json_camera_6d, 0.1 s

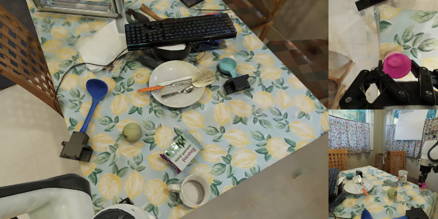R -69 327 594, 1 46 89, -50 -77 40, 58. Camera 717, 0 -45 -89
{"arm": {"position": [-0.069, 0.327, 0.594], "rotation": [-0.865, 0.449, -0.224, -0.502, -0.768, 0.397], "gripper": 0.058}}

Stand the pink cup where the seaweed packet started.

{"arm": {"position": [-0.078, 0.309, 0.560], "rotation": [-0.873, 0.434, -0.223, -0.488, -0.780, 0.391], "gripper": 0.018}}
